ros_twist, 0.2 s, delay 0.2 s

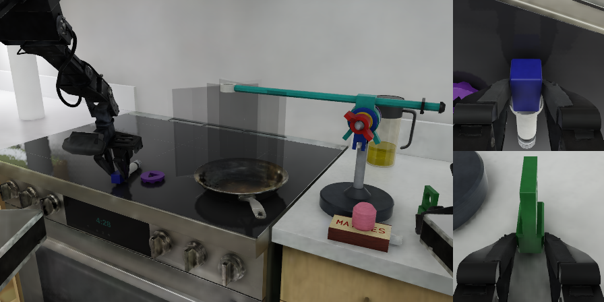R 406 -392 14, 94 3 -34, 2 -100 -2, 22. L 607 265 25, 21 -3 -98, 21 98 1, 24. Camera -290 7 397, 94 0 -33, 0 -100 0

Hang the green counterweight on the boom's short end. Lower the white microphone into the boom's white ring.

right_twist: {linear: {x: -0.060, y: -0.015, z: 0.215}, angular: {x: 0.03, y: 0.04, z: -0.62}}
right_gripper: {position: 0.009}
left_twist: {linear: {x: -0.006, y: -0.081, z: 0.237}, angular: {x: 0.68, y: -0.46, z: -1.54}}
left_gripper: {position: 0.011}
